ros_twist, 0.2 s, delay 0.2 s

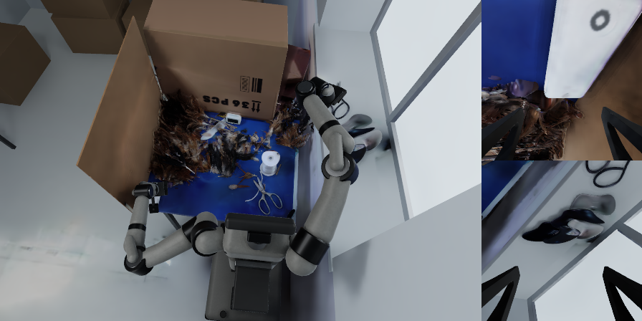R 512 -263 520, 12 -38 -92, 70 -63 35, 89. L 300 494 84, 40 21 -89, -21 97 13, 83. Camera -194 48 1392, 46 2 -89, 7 -100 1

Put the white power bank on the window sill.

right_twist: {linear: {x: 0.000, y: 0.000, z: 0.000}, angular: {x: 0.00, y: 0.00, z: 0.00}}
right_gripper: {position: 0.089}
left_twist: {linear: {x: -0.034, y: 0.008, z: -0.029}, angular: {x: 0.08, y: -0.02, z: -0.12}}
left_gripper: {position: 0.084}
